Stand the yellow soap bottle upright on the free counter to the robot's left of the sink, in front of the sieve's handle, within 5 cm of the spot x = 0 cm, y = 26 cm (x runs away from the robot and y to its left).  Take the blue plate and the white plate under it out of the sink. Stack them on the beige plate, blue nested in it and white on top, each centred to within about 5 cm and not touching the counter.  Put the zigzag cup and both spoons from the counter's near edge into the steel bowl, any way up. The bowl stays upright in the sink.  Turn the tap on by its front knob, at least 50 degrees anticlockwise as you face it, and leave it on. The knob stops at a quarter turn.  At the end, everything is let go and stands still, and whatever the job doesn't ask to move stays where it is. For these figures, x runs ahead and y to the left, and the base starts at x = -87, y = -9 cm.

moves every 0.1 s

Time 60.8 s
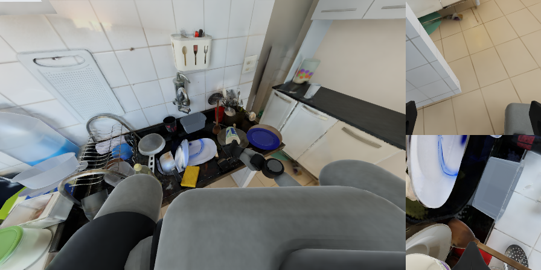C545 R521625348443545569453413517000e593599239 L520679289585546526516524404089e436599228

L531456496510510496500
L525457499511508495500
L513461501510503496500
L507461503509500495500
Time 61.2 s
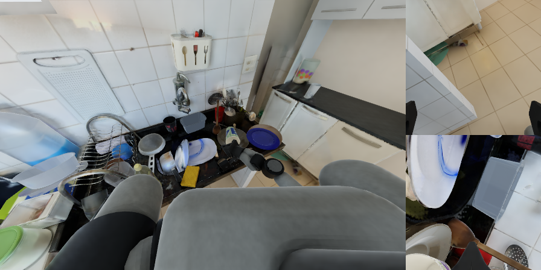C545 R521625348443545569453413517000e593599239 L530659290591535524509539408089e432596227

L495463506509495494500e484486499
L485467507508492494500e481483498
L475469508506488494500
L469468512506485493500
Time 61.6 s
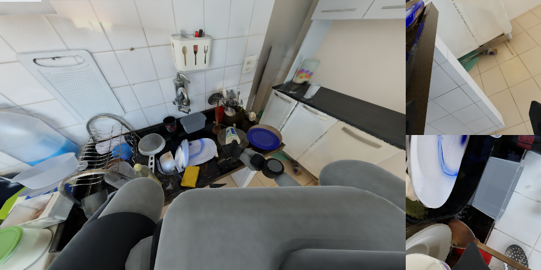C545 R520625348443545569453413517000e593599239 L523645294588523541526548416089e426590227

L467473516505484495500
L469474520503484495500
L475478524502484496500e487486507
L478484525501486498500e491491508
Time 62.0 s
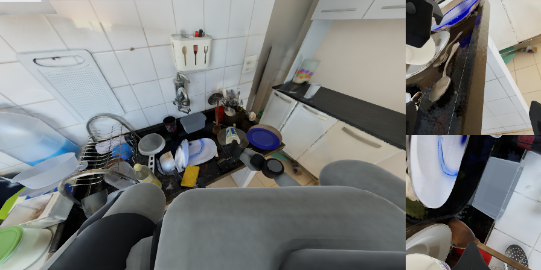C545 R520625348443545569453413517000e593599239 L511636303578516561547549427089e420584227

L483487524500489498500
L486486528500489499500
L486488532499487500500
L485486536500487499500
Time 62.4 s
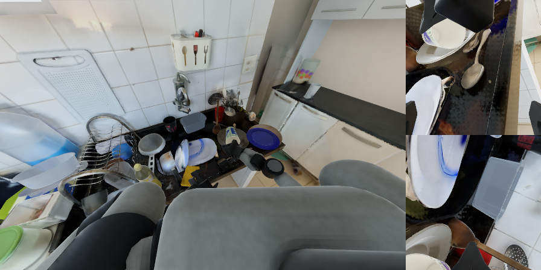C545 R520625348443545569453413517000e593599239 L505633313567518572559547434089e419584228

L487486538500487499500
L488488539499487500500
L489486539499488499500e517518495
L492489528499492499500e516515492
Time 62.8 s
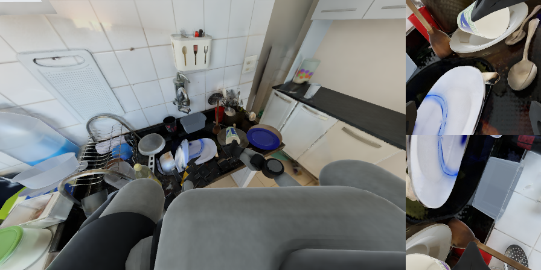C545 R520625348443545569453413517000e593599239 L499629329553519582569547445089e423589228

L494491525498492499500
L493495527496489499500
L491490535497488499500
L495488527499492499500e522518499
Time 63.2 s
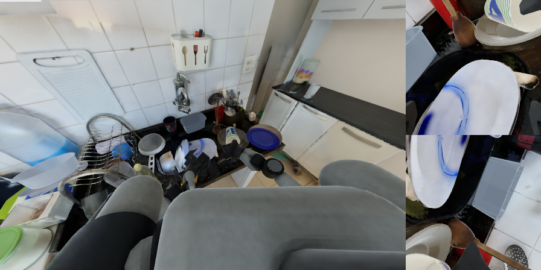C545 R521625348443545569453413517000e593599239 L496628340541523588576544453089e430595229

L494490526499492499500e525519499
L489494529497488498500
L488493532497488498500
L485491534496488497471
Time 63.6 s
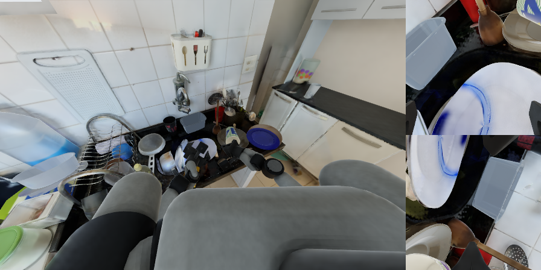C545 R521625348443545569453413517000e593599239 L492626349530526592582542462089e438601230

L483494532493486495471e530518514
L489496521495491497485e526514507
L487497516495491495500
L479502516492489493500
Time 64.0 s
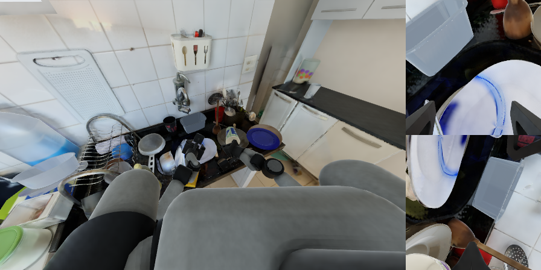C545 R521625348443545569453413517000e593599239 L486626358516535592591532472059e448607234

L476501515490488490500
L476502510490488489500
L479503505491490489500e526508504
L483502504492492490500e524507504
